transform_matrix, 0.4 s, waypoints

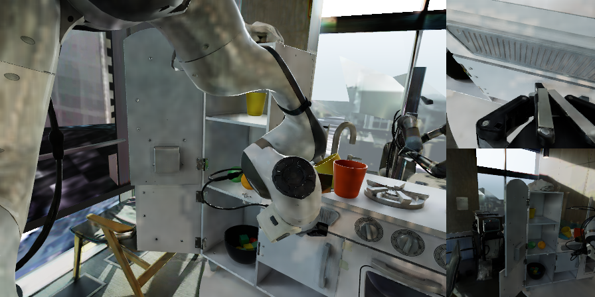R 578 -245 341, 73 6 -68, 7 -100 -1, 0. Camera -79 -350 712, 86 46 -23, 48 -88 4
matrix: 0.682 0.073 0.728 0.578 0.042 -0.997 0.060 -0.245 0.730 -0.010 -0.683 0.341; gripper: 0.000

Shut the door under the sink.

matrix: 0.678 0.105 0.727 0.546 0.087 -0.994 0.062 -0.241 0.729 0.021 -0.684 0.371
